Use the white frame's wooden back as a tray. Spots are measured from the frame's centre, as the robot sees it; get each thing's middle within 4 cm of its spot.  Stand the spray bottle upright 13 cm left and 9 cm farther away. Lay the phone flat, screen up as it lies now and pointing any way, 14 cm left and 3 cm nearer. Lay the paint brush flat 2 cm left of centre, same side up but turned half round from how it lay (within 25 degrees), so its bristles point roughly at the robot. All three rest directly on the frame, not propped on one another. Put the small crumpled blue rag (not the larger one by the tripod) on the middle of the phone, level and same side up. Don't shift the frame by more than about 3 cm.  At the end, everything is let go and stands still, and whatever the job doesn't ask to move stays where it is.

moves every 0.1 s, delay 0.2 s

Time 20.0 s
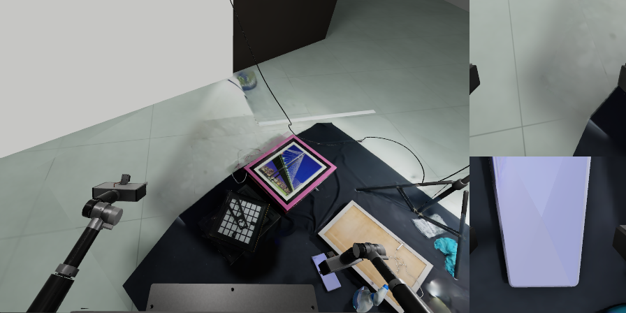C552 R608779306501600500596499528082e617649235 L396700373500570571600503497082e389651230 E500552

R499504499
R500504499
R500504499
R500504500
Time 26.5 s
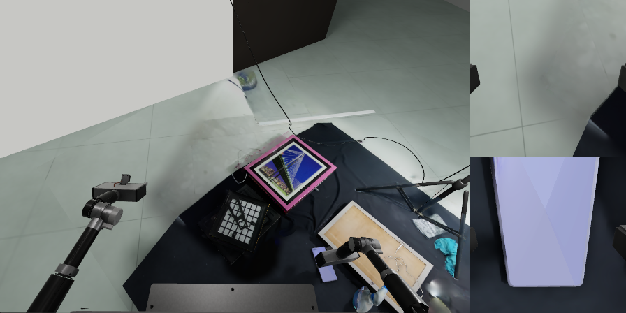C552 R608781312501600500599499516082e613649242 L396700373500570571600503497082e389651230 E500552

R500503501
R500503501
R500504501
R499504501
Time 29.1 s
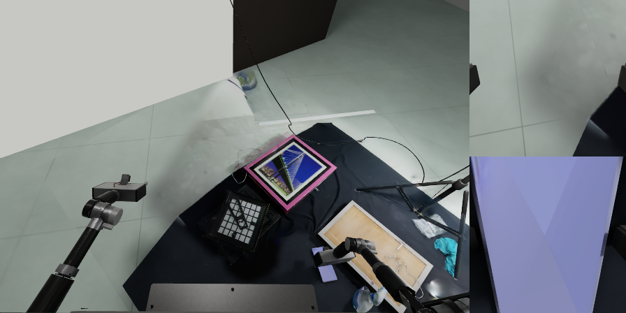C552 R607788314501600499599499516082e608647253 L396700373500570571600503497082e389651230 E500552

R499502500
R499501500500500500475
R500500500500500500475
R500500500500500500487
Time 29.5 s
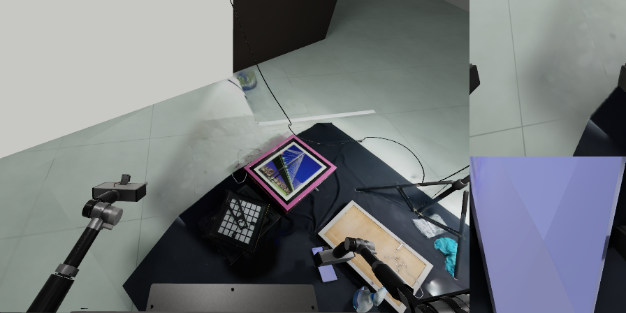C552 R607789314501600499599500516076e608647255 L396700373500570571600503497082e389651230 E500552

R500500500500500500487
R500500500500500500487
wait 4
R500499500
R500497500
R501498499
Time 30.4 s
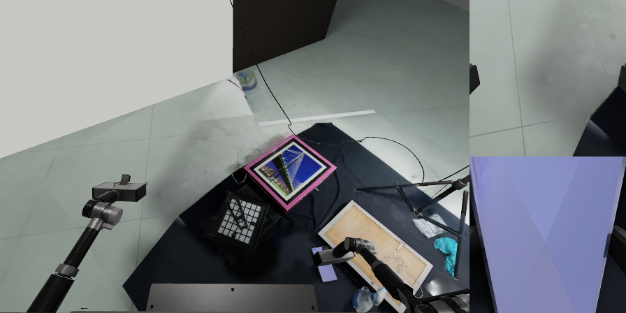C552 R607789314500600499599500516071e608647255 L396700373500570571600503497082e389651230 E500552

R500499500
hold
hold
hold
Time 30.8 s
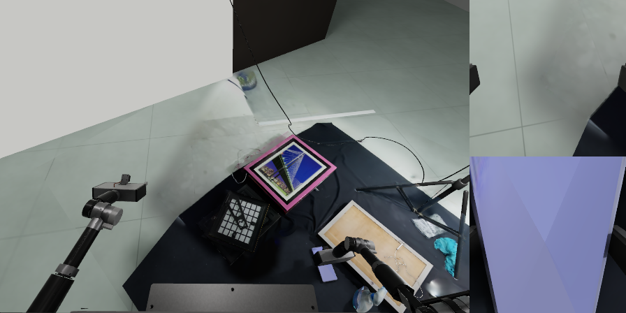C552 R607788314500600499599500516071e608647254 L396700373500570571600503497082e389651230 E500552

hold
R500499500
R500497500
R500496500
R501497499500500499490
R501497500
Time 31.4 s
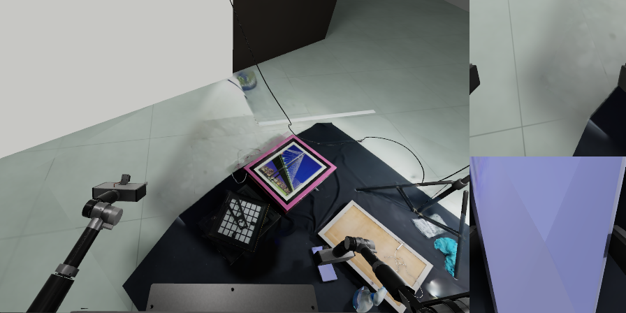C552 R607787315500600499599500516071e609647253 L396700373500570571600503497082e389651230 E500552

R500496500
R500496500
R500497500
R500497500
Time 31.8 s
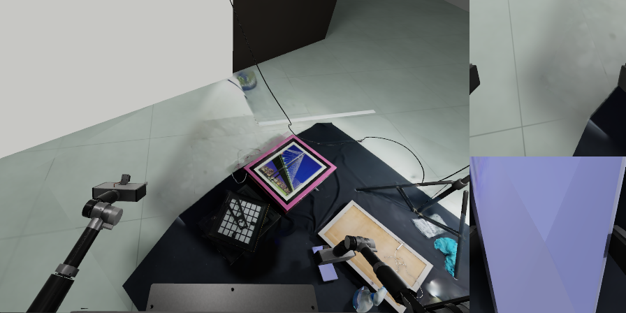C552 R607786315501600499599499516071e609648251 L396700373500570571600503497082e389651230 E500552

R500497499
R500497499
R500497500
R500497500
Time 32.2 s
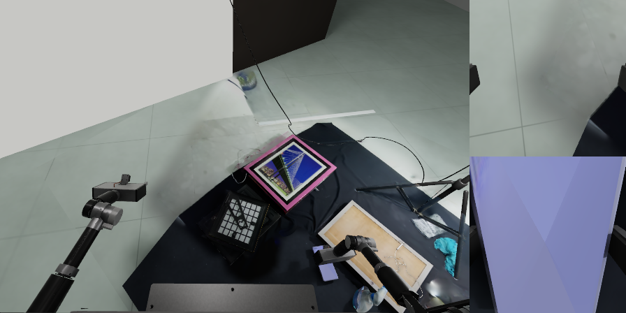C552 R607785314501600499599499516071e610648249 L396700373500570571600503497082e389651230 E500552

R500497500
R500496500
R500496500
R500497499
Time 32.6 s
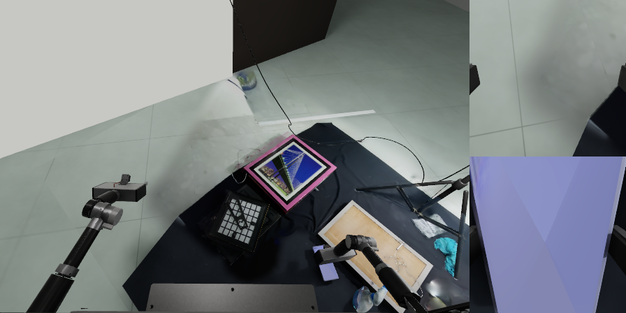C552 R607783314501600499599499516071e611648248 L396700373500570571600503497082e389651230 E500552

R500497499
R500497500
R500496500
R501496500
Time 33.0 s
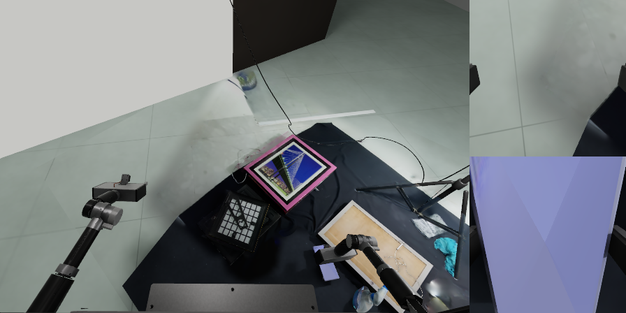C552 R607782314501600499599499516071e612648247 L396700373500570571600503497082e389651230 E500552

R501497499
R500498500
R500498500
R500496500
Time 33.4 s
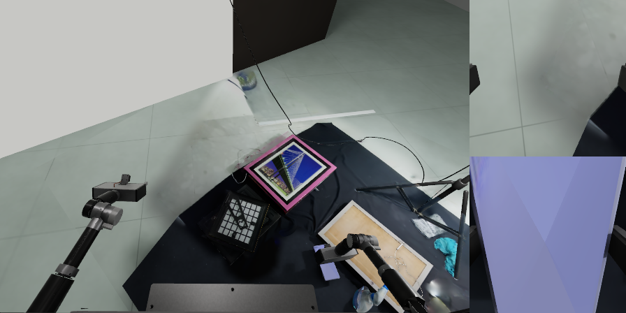C552 R607780314501600499599499516071e612648245 L396700373500570571600503497082e389651230 E500552

R500496499
R500497500
R500497500
R500496500
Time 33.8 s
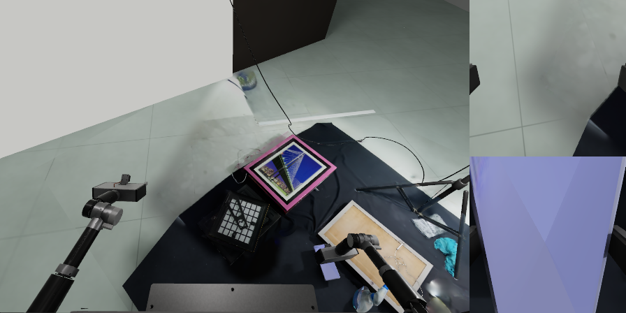C552 R607779314501600499599499516071e613649244 L396700373500570571600503497082e389651230 E500552

R500496500
R500496500
R500497500
R500497500
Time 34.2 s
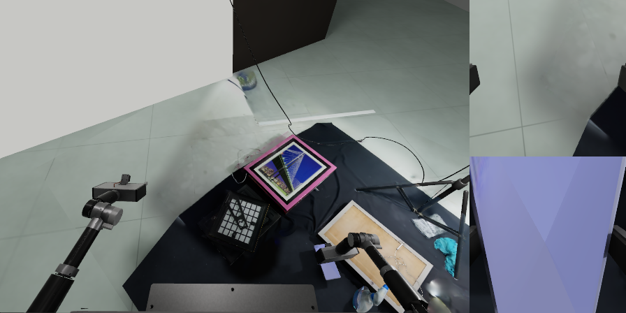C552 R607777314501600499599499516071e613649243 L396700373500570571600503497082e389651230 E500552

R500496499
R501498500
R501498500
R500496500
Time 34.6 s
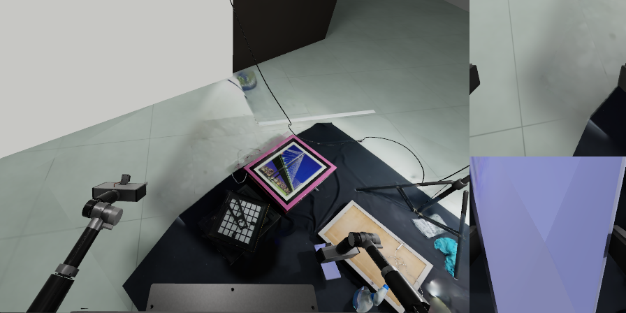C552 R607776314501600499599499516071e614649242 L396700373500570571600503497082e389651230 E500552

R500496500
R500497499
R500497499
R500496500
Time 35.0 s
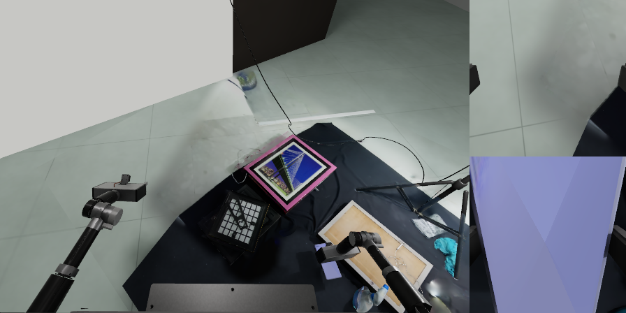C552 R607775314501600499599499516071e615649241 L396700373500570571600503497082e389651230 E500552

R500496500
R500496500
R500497500
R500497500
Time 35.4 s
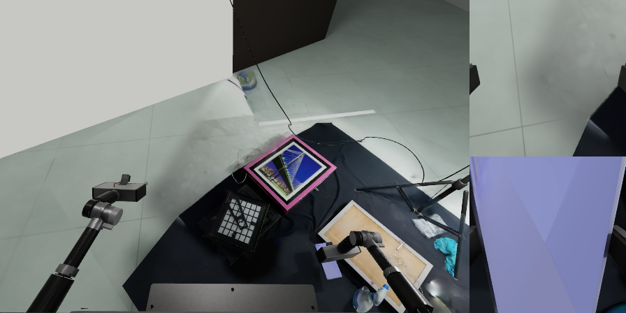C552 R607773314501600499599499516071e615649240 L396700373500570571600503497082e389651230 E500552

R500498500
hold
hold
hold
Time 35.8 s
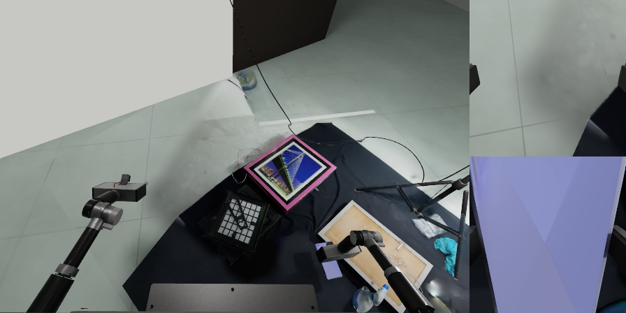C552 R607772314501600499599499516071e616649241 L396700373500570571600503497082e389651230 E500552

R503500503500503500490e501500503
R509501514500511500490e503497517
R518501528499521500490e505493535
R528497542499530500490e507488549
R537491551500537500490e509482556
R544486554500540499490e509477558
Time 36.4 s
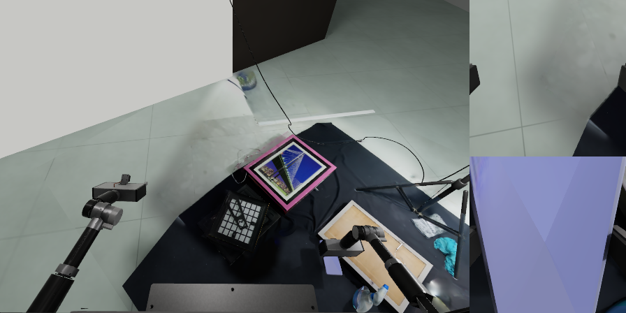C552 R612773320501600497600499492071e617646249 L396700373500570571600503497082e389651230 E500552

R546481552501539499490e508474556
R544477546502535499490e508474547
R537479536502528499490e507478536
R523486522501517499490e504485523
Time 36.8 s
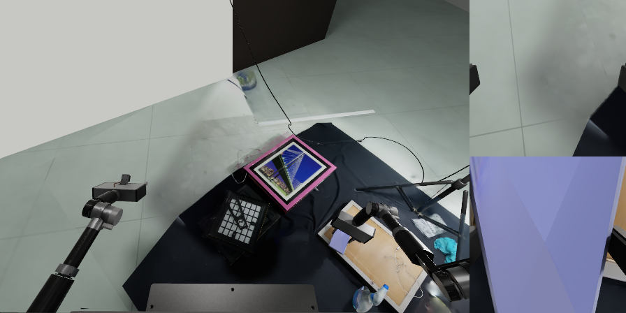C552 R630767341500600498578499438071e621638271 L396700373500570571600503497082e389651230 E500552

R509493509500506500490e502494509
R501498503
hold
hold
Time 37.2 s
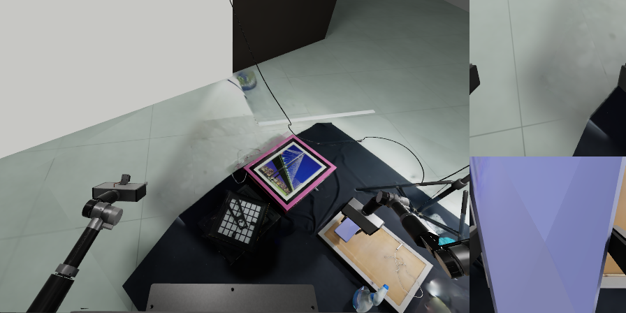C552 R638762349500600499563499422071e623632280 L396700373500570571600503497082e389651230 E500552

hold
hold
hold
hold
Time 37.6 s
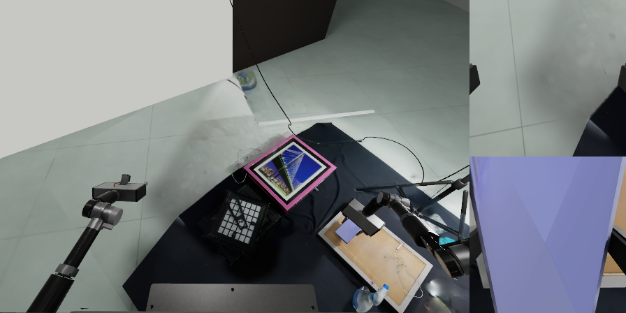C552 R639763348500600498563499422071e622632281 L396700373500570571600503497082e389651230 E500552

R500506501
R500512501
R498512501e487496518
R496510503e499511500
R500512502
R501509499
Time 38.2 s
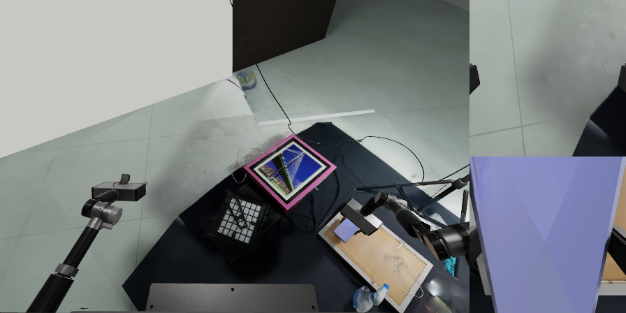C552 R638765349500600499563499422071e617628288 L396699373500570571600503498082e389651230 E500552

R500508500
R499508501 L500496500
R500509501 L500497500
R500508500 L500497500
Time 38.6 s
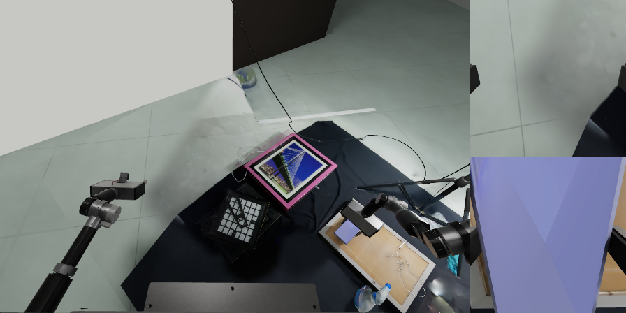C551 R639765350500600498563498422071e617626292 L397695375500570571600503497082e389650233 E500552

R500507500 L500497500
R500506500 L500497500
R500506500 L500497500
R499505500e498504502 L500497500
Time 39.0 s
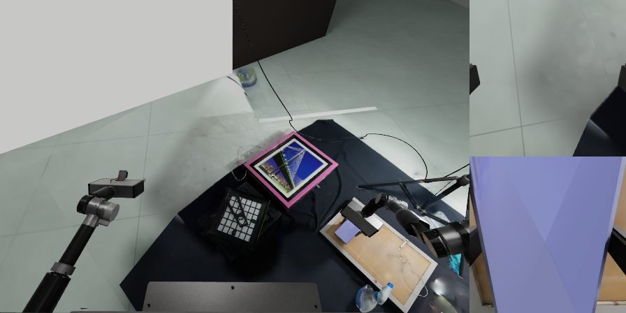C552 R639767347500600498562499422071e616628288 L397694373500570571600503497082e388652231 E500552

R500505501 L500498500
R500505500 L500498500
R500505501
R500504500
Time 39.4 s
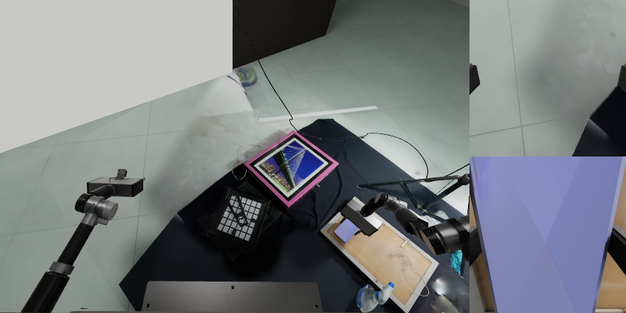C551 R639765352500600499563499422071e616626294 L397691377500570571600503497082e388651235 E500552

R500502500 L500498500
R500503500
R500504500
R499504500
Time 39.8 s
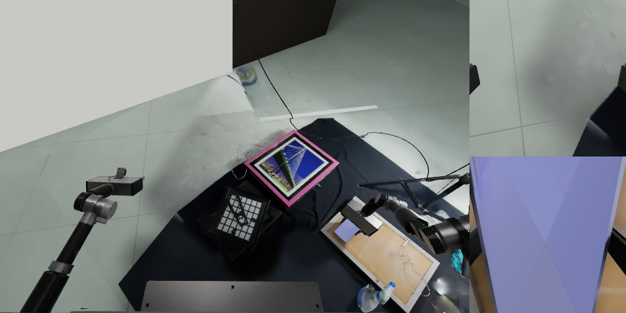C551 R639765352500600499562499422071e616626294 L397689377500570571600503497082e388651235 E500552

R500504500
R500504499
R500504500
R500504501
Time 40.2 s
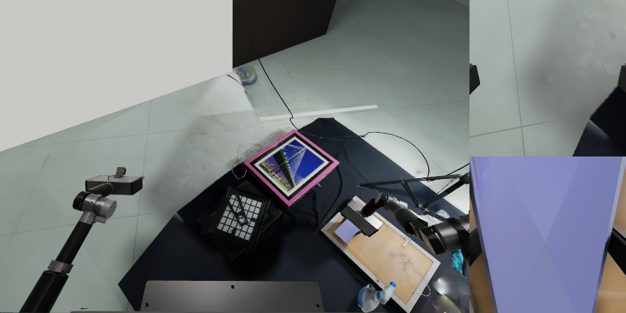C551 R640765346500600499563499422071e617626289 L398687369500570571600503498082e390650228 E500552

R500503500
R500502500500500499514
R500501500500500499512
hold
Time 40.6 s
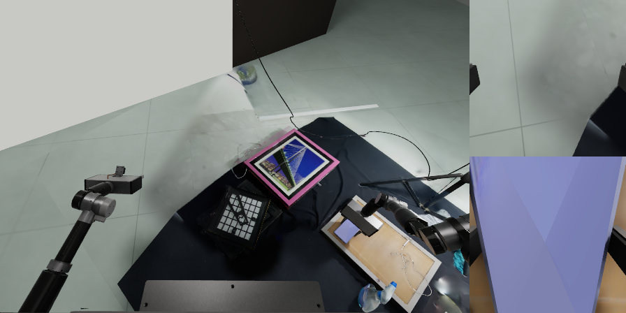C551 R640765346500600499563499423074e617625289 L398686370500570571600503498082e390650228 E500552

hold
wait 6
R500500500500501501500e501501499
R501499501501502501500e505502496
R503498502501504501500e509505492
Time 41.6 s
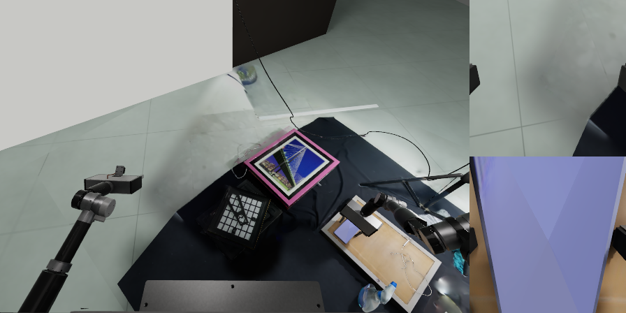C551 R640765347500600499563499422082e617626289 L398685369500570571600503498082e390650228 E500552

R504497502501507502500e512506488
R506495502501507502500e516507485
R508492501501508502500e522509478
R510489498501509502500e525509475
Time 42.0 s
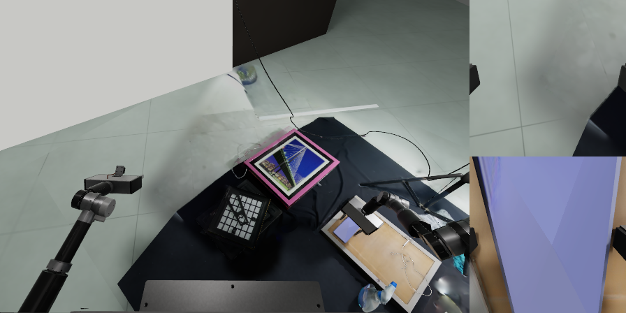C551 R640763349498600501557502418082e620627285 L398685369500570571600503498082e390650228 E500552

R510486497501510503500e525509472
R510481497502512504500e526508469
R511478492501512503500e527508466
R510474490501511502500e528506464
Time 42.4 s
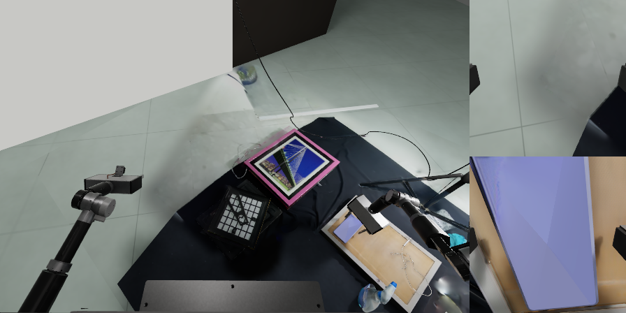C551 R643758349495600503546505411082e629630277 L398685369500570571600503498082e390650228 E500552

R510472484500510501500e529503463
R508470480499509500500e530500463
R507468477499508500500e529497464
R504467476499508500500e527495464
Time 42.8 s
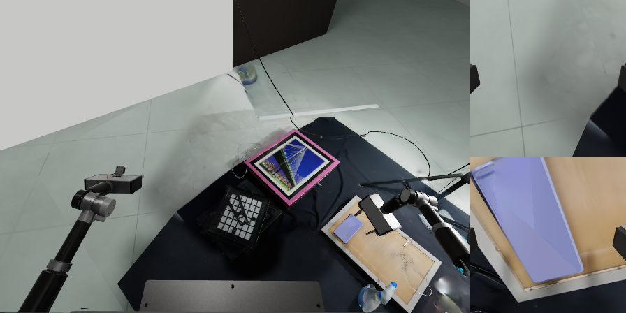C551 R647746344493600505528506404082e643633260 L398685370500570571600503498082e390650228 E500552

R503467472498507499500e526493465
R501467471498506498500e524491467
R499469470498505498500e522490469
R498472469498504498500e520490472
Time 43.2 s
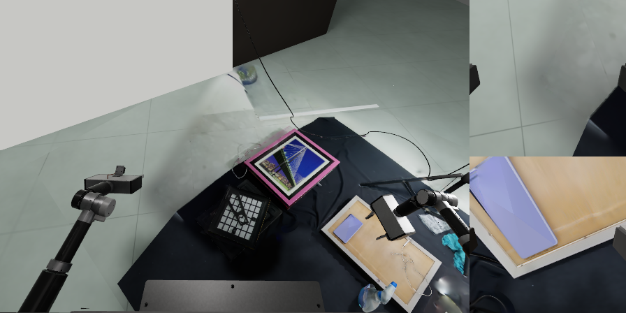C551 R649733335494600504518505402082e653631247 L398685370500570571600503498082e390650228 E500552

R497475471498504498500e518489476
R497479474498503498500e515490480
R497483479498502498500e511492484
R497488484e508494489
